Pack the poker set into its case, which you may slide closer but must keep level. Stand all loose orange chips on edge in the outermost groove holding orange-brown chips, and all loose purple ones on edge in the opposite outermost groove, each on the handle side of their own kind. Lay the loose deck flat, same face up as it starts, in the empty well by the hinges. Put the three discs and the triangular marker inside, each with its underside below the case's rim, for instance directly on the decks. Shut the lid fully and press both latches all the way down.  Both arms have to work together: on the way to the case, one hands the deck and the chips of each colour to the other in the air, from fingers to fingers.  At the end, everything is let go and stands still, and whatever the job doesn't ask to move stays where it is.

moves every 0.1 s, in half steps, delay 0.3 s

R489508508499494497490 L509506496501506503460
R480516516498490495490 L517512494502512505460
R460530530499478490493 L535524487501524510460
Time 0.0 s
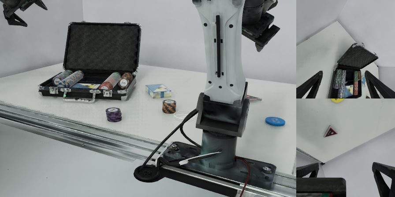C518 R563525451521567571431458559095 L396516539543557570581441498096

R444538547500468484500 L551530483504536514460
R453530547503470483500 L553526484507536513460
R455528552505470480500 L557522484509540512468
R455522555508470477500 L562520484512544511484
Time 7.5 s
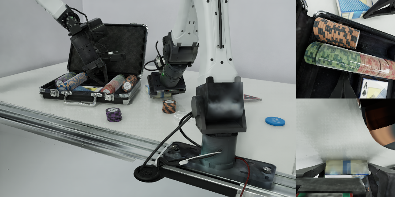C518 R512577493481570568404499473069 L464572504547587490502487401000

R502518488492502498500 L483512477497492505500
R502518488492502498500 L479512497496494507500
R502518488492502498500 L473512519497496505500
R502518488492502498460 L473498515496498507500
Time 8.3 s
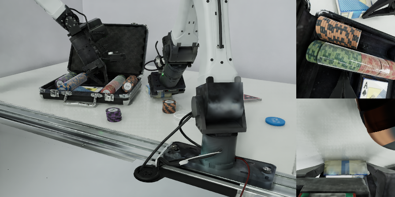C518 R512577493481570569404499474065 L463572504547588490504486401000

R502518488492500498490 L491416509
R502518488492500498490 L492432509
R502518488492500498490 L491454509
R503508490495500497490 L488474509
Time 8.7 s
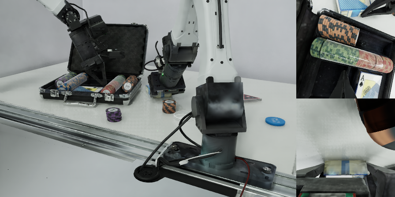C518 R512577493481570569404499474065 L462566504545589488504485401000

R501498494497500498490 L488480509
R501484494 L491478511
R501474494 L494478510
R501472494 L496478511
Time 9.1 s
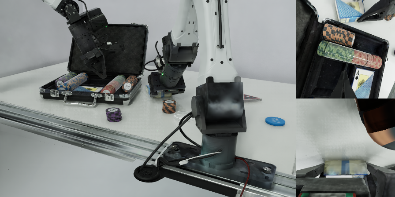C518 R512577493481570569404499474065 L462563504544589488504485401000

R501464494 L497482510
R502458492 L499492506
R501454494
R500448496 L498506499
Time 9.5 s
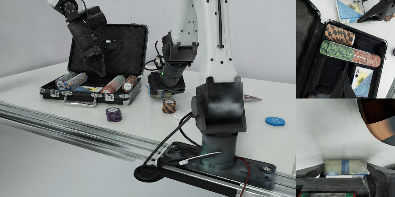C518 R512577493481571568404499474065 L461560505546588489505485401000

R499444502 L498506499
R498440503 L498506499
R498440508508500502490 L498506499
R497440510511500501490 L498506499
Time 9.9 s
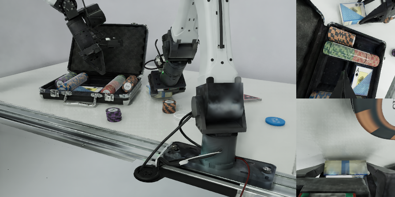C518 R513576491482574565403499474065 L461560505546588489505485401000

R497442514512500502490 L498506499
R496442516512500502490 L498506499
R496442516512498502490 L498504499
R496442516512498502490 L498504499
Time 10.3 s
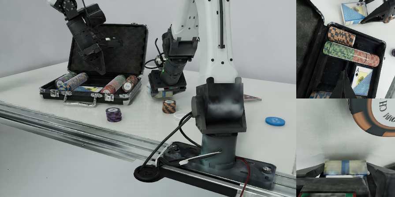C518 R513576490483575564403500474065 L461560505546588489505485401000

R495444518514498503490 L498504499
R493446524516498504490 L498504499
R493450528519498504490 L498504499
R493458528517498503490 L498504499
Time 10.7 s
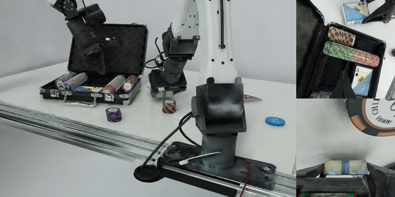C518 R513575488483577562403499474065 L461560505546588489505485401000

R496472523512500502490 L500504500
R496482519511500501490 L500504500
R498490512506500501490 L498504499
R498494508 L498504499
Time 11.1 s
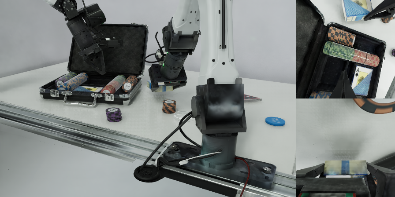C518 R513570490483574565403500474065 L461560505546588489505485401000

R498498503 L500504500
L500504500
L500504500
hold
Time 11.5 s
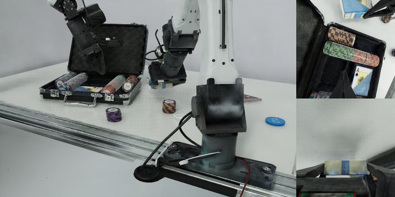C518 R513568492482572567403500474065 L461560505546588489505485401000

R499504497 L498504499
R499504497
R501504498 L500504500
hold
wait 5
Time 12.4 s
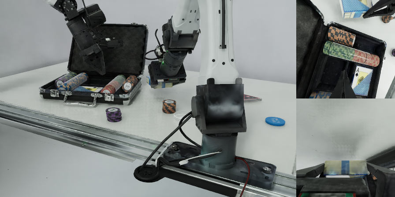C518 R513568492482572567403500474065 L461560505546588489505485401000

hold
R496488500499506497490 L500488500
R492472502498512495490 L500476500
R477442503498524487490 L505448519491488504500
R466416504499536481490 L513418537483476506500
R458414497501542478490 L524394555476468505540
R460426489502546476490 L517400555471462507540
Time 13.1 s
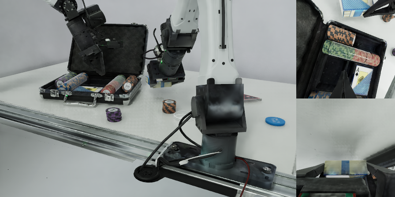C518 R511567492484572567403501476065 L461560505545589489505485401000

R482460479498544476490 L500430537470468513540
R484490471495546472490 L493442526468468516540
R478504469497548469490 L493440524465468517540
R475514475500544468490 L497438521469470515533
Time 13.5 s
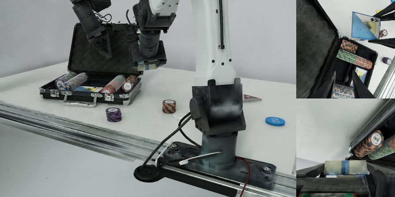C518 R498553495497569572401509487065 L466546514547587489517479404041

R466532471501540466490 L496440519470470513514
R470544467500540463490 L491450509469470515506
R468542468504542461490 L489454503469468515500
R489532475502534467490 L489468499475474511500
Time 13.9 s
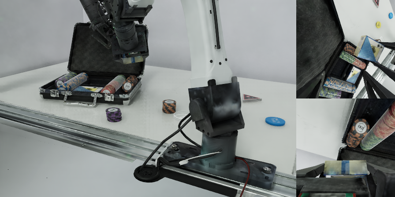C518 R486548493514566574402517503065 L468536521544588485532469411092

R488526473505534466490 L486474492476474514500
R490524469507536463490 L487478486474472513500
R474522472509538459490 L493474487474470513500
R471528465507532458490 L491486475471464516500
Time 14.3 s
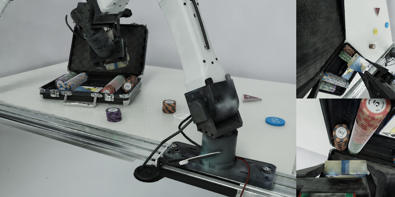C518 R475551490527563573404525513065 L468532522541589481544462418092

R484530459504530456490 L489494462467460518500
R522520464500524459490 L486514439466456520500
R545510477501520462490 L484530422465454522500
R559504480499514465490 L489520430473466515500
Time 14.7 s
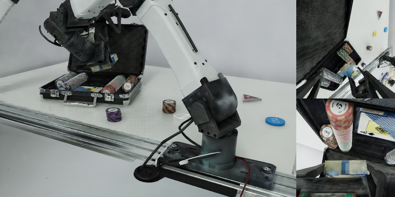C518 R463553489537557573407528525065 L468531522539589478555458428092

R553500486500512468490 L501494429481468505500
R546500491501508470490 L510476437485466498500
R542500494502508471490 L505472450488470498500
R537504495501506473490 L506474453488474498500
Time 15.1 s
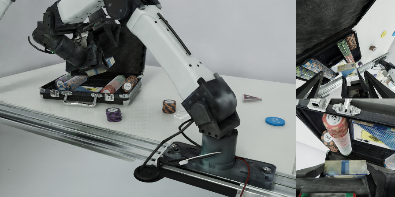C518 R462555486545556570411533531065 L463542512528591470574459446092

R530506496501504478490 L507480458489476499500
R523504497500502484490 L503482465492480498500
R513498498500502491490 L504476468493486496500
R508496498 L511472476498490492500
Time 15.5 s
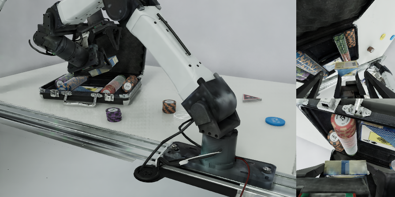C518 R465554485550552569414539533065 L463544506529590468581459458092

R505500498 L512472479499494490500
L512480479500496491500
L514484476499498493500
L514488476499498493500
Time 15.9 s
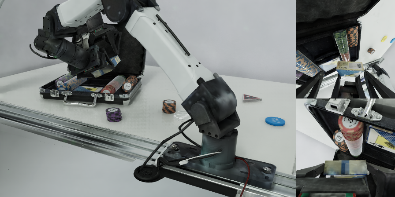C518 R467554485554549569417544534065 L463547503529590467584460464092

R495502502 L512492475
R493500501 L511496472
R495498502 L509498471
R492494502 L510498469
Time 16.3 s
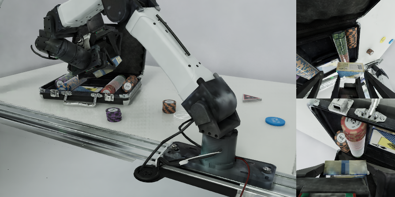C518 R468554485554549568417545534065 L465547503531589468584458465092

R494492503 L510498469
R493488505 L510496469
R493488505 L509492471
R493486505 L508490470
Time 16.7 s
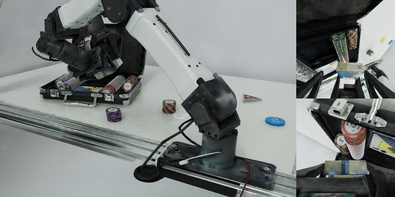C518 R469556485555550567417545534065 L465549503532589468584458466092

R493486505 L508490470
R494486503 L508490470
R494486503 L508490470
R494488503 L508490470
R494488503 L508490470
R494488503 L507484472
R494488503 L503478474
R501496494 L496462486
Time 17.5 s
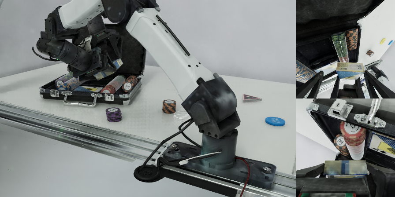C518 R469556485554550567417545534065 L465550503532589468584458466092

R508502491492500498490 L488446500
R511502492491502500490 L486440504
R511502492491502500490 L489436503
R508502493493500501490 L493442505501500494500
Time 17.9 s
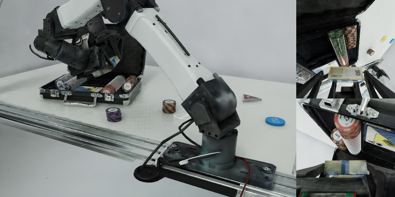C518 R466554486553547571416542535065 L466550500531589467584458465092

R507504495495500502490 L494450503501500494500
R505506496 L497450501502500492500
R505510496 L500452500502500492500
R505516496493500501490 L504464497503500490500
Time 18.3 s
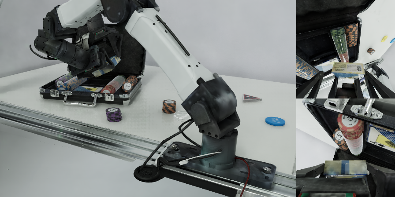C518 R467554486554547570417544535065 L464548500529590467585460465092

R505518496494500499490 L508476493503500490500
R505514496 L508486493502500492500
R504512497 L509502491
R503508499 L509514489
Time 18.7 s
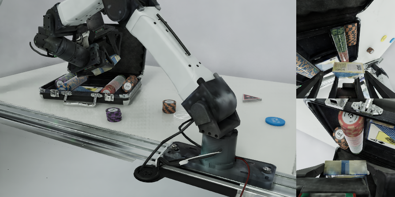C518 R467553485553548570416543534065 L464545500530589467584459465092

L508520486
L508526486
L506522485
L507522483
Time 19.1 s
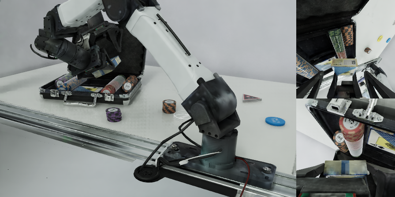C518 R467554485553549569416544533065 L465544501533589468583457465092

L508524482
L505524482
L504522484
L503520486
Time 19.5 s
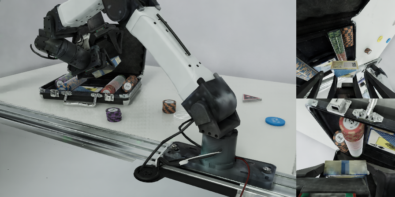C518 R467554485553549569416544533065 L466546501534589469582456464092

L502518485
L502518485497498505500
L500520484497498505500
L501518487
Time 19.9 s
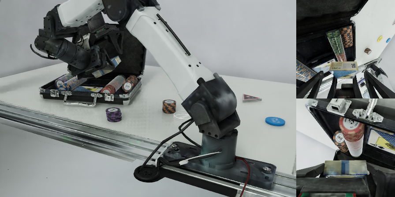C518 R467554485553549569416544533065 L467546501534589469582456464092

L499516493
L500510500
L501508503
L499506502
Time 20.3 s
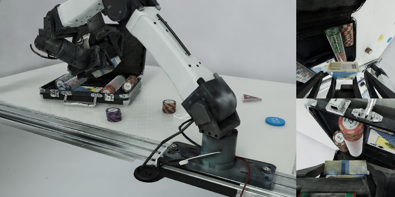C518 R467554485553549569416543533065 L467548498533589468583457465092

L499506502
L497508501
L499506502
L499506502
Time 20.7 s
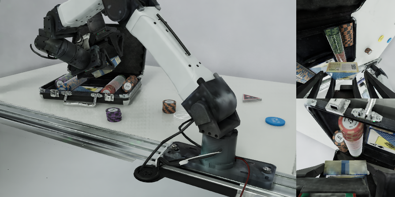C518 R467554485553549569416543533065 L467548498533589468583456465092

hold
hold
hold
hold
hold
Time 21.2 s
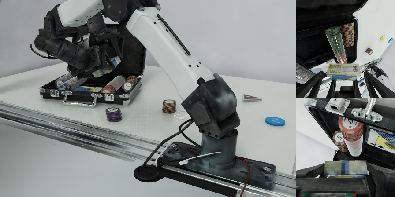C518 R467554485553549569416543533065 L467549498532589468583457465092

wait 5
R500500500500500500508 L499500497
L497500494
L497500494
L497502494
L500498496
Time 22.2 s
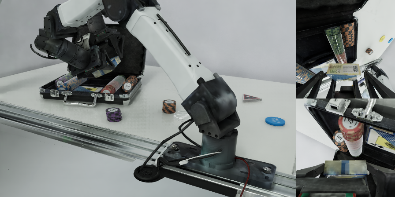C518 R467554485553549569416543533065 L467549498532589468583457465092

L500496496
L500496496501500498495
L500496496501500498495
L502496497501500498495
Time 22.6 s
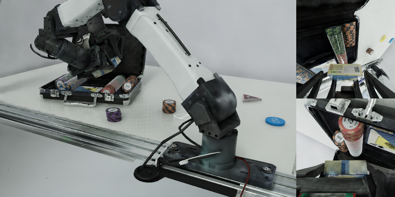C518 R467554485553549569416543533065 L466549498532589467584457465092

L502494497502500497495
L503492499502500497495
L500492500501500498495
L502488501502500497495
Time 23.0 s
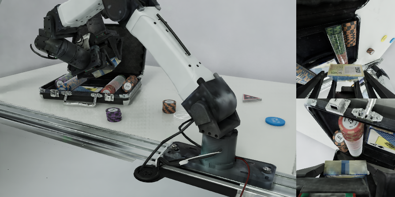C518 R467554485553549569416543533065 L466550498531589467584458465087

L502488501502500497495
L502488501502500497495
L502490501499500497495
L500496500498500499495
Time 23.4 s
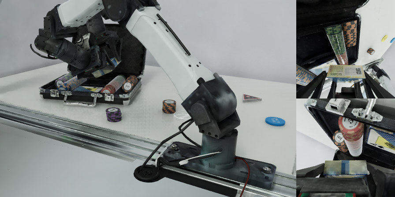C518 R467554485553549569416543533065 L466550498532589467584458465079

L500500500500500500495
L500502500500500500495
L500502500500500500495
L500500500500500500495
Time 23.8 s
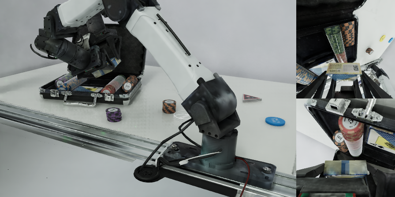C518 R467554485553549569416543533065 L466549498533589468583457465072

L500500500500500500495
L500502500499500502495
L498502499499500502495
L497502501499500502495
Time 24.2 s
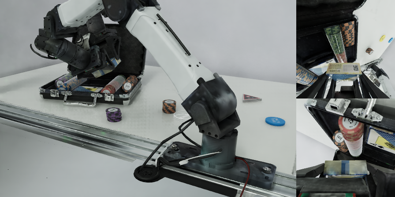C518 R467554485553549569416543533065 L467549498533589468583457465067

L497502501499500502495
L497502501499500502495
R500500500498500499516 L498502499499500502508
R500500500498500499516
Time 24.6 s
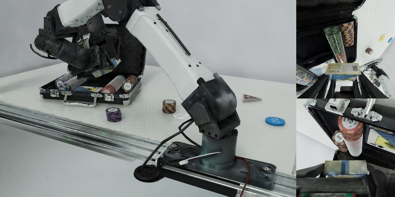C518 R467554485553549569416543533065 L467549498533589468583456465064

R500500500498500499511
hold
hold
hold
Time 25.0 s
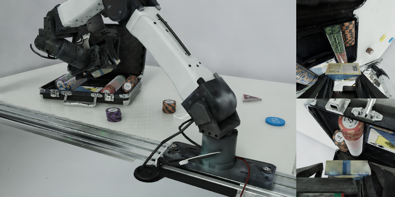C518 R467554485553549569416543534080 L466549497532589468583457465064

R493500492
R489498482
R480498466 L505498507
R475496451 L506498510
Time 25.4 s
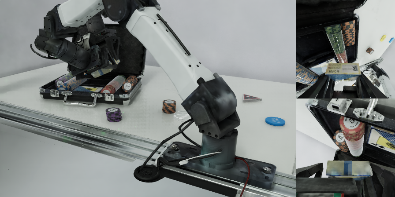C518 R467554485553549569417544533080 L466549497532589468583457465064

R469498448 L505498512503504499500
R471500454 L504500509506510501500
R484506454 L500504512513524505500
R495508456500500504500 L497510514521536507500
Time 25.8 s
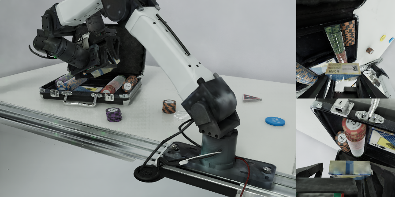C518 R467553482554549568417544534080 L466548498532589468583457465064

R522508448492494509495 L492514514526546510500
R544504442485488515495 L486516513530550512500
R556486444481482526495 L483516509531554515500
R549474458481480538495 L483516506531556515500
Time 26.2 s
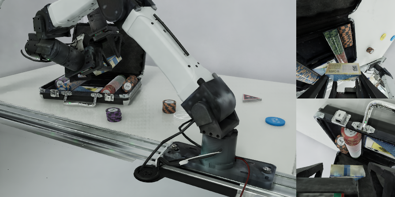C518 R466556475555549568418547532079 L468547500529591471579460453064

R547484465478478538495 L482516508531556515500
R549504466475476536495 L481516510531556515500
R549518461471472532495 L481514513532556516500
R547520457471470532495 L483514514532556516500
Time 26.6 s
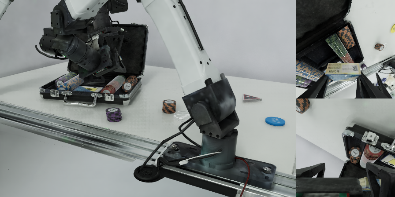C518 R478552466548557566414545524072 L467547502520595478569470434064

R544514458471468532495 L483514514532558516500
R542510457472468533495 L483514514531556518500
R541512456471466532500 L482514515533556519500
R543514453471466532500 L485512519534556517500
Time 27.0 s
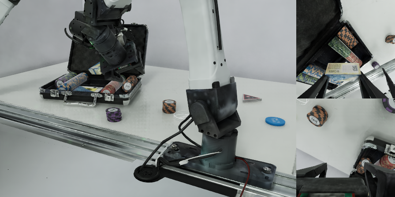C518 R492552460537570561408537513065 L467548504513598488552483416064

R543516453469464531500 L485512519534556517500
R542516450469464531500 L487512520534556517500
R541516447469462531500 L487512520534556517500
R539520444468460528500 L487512520534554517500
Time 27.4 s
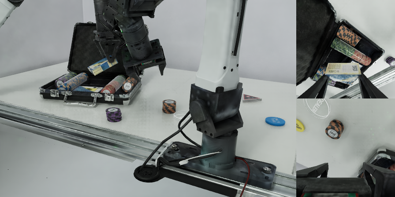C518 R504551454523580555404527501061 L466548505506600499530497405064

R516522452473464524500 L486512517526542515500
R506526453474464522500 L486510517525538512500
R501526457477466521500 L490502517525534509500
R506526457477470521500 L493500517526534507500
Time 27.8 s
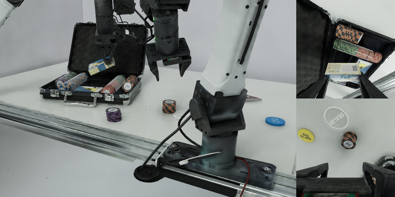C518 R517550448510588547402516492061 L465549507501599511507511401064

R501520466482476520500 L495488513520528505500
R484526475487476518500 L498492512518524501500
R478532483490478517500 L496494511516520500500
R477536487491482516500 L493498512516516500500
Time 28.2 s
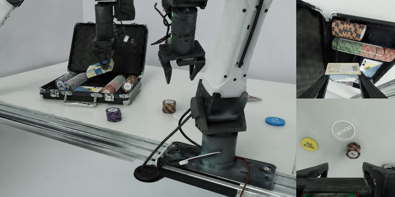C518 R524551444502592538402509482061 L464553508498598519490518402064

R479534493494486515500 L497498510516516500500
R477532501497488514500 L500496509514512499500
R473534503498490515500 L501494507513510498500
R473534508499490513500 L500494509511508497500
